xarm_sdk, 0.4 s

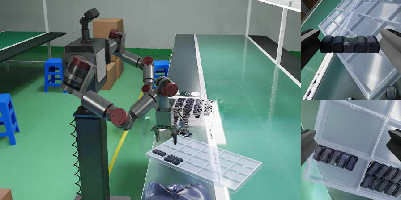R 440 -313 63, 7 16 -98, 97 -26 3, 81. L 494 -180 107, 59 -74 -34, -75 -34 -56, 69. Camera 518 -1835 856, -10 93 -34, 99 11 0
right.set_servo_cartesian([440.4, -313.3, 63.4, 178.3, -10.0, 75.2])
right.set_gripper_position(831)
left.set_servo_cartesian([493.6, -180.2, 107.1, -121.1, -49.0, -117.0])
left.set_gripper_position(709)

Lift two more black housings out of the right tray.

right.set_servo_cartesian([403.1, -351.0, 53.3, 183.8, -0.7, 57.3])
right.set_gripper_position(850)
left.set_servo_cartesian([493.7, -180.2, 107.1, -121.1, -49.1, -117.0])
left.set_gripper_position(655)
